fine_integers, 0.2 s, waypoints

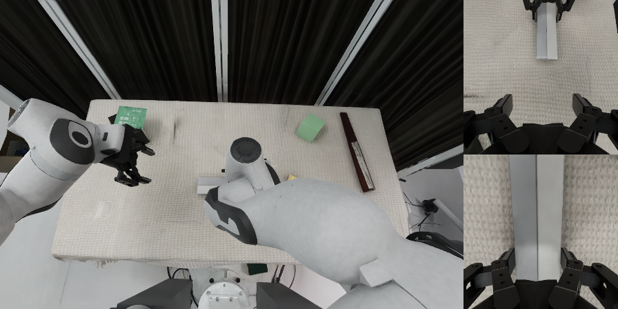R 441 -29 28, 0 2 -100, -100 -2 0, 56. L 454 237 162, -2 -51 -86, -100 -4 5, 78. Camera 234 -2 863, 36 0 -93, 4 -100 2
44149,-2891,2811,-22358,21912,268,5614,45420,23700,16152,19551,-18616,4866,7769

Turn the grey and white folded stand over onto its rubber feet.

44812,-2834,1848,-22632,21800,-112,1583,45410,23682,16434,19669,-18884,5257,7779
